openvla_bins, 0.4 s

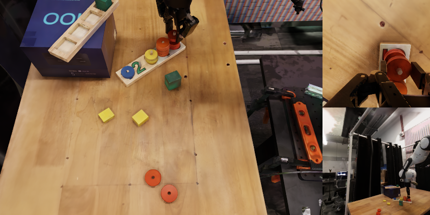R 37 -204 658, 0 45 89, 64 69 -35, 36. Camera 552, 0 -45 -89

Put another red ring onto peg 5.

128 131 135 128 128 128 2
